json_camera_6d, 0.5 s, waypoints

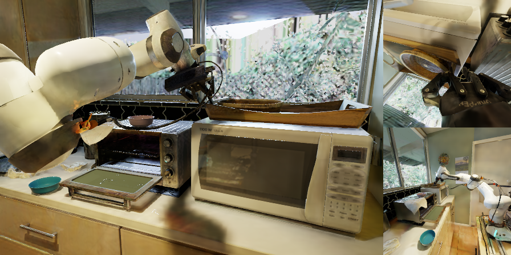R 55 -92 871, 46 70 54, -87 24 42, 38. Camera 434, -1 -98 -18
{"arm": {"position": [0.055, -0.092, 0.871], "rotation": [-0.164, 0.671, -0.723, -0.872, 0.245, 0.425], "gripper": 0.038}}

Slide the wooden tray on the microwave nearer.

{"arm": {"position": [0.067, -0.082, 0.883], "rotation": [-0.154, 0.679, -0.717, -0.862, 0.262, 0.433], "gripper": 0.038}}
